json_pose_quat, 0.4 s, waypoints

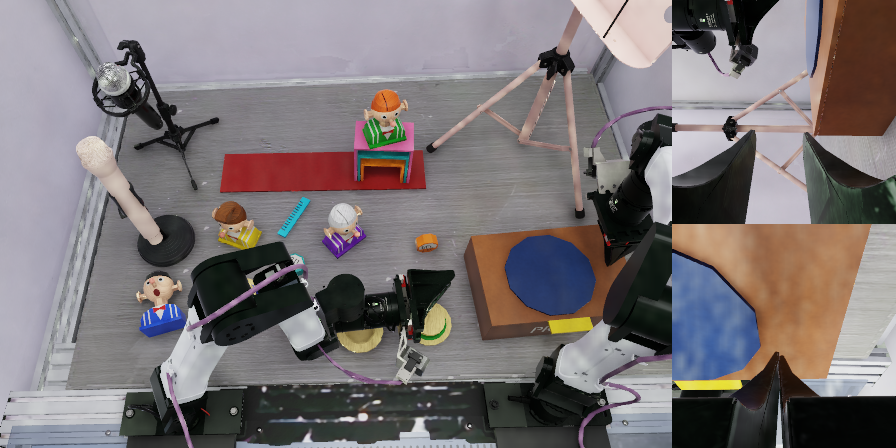R 220 -424 125, 0 0 -100, 7 -100 0, 0. L 182 -145 121, 8 -100 2, 1 -1 -100, 32. Camera -167 13 957, 49 3 -87, -2 -100 -4
{"right": {"position": [0.220, -0.424, 0.125], "rotation": [0.001, 0.999, 0.035, -0.001], "gripper": 0.000}, "left": {"position": [0.182, -0.145, 0.121], "rotation": [0.035, -0.025, 0.701, -0.712], "gripper": 0.032}}

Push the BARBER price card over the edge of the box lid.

{"right": {"rotation": [0.001, 0.999, 0.034, -0.001]}, "left": {"position": [0.175, -0.138, 0.113], "rotation": [0.029, -0.019, 0.708, -0.706]}}
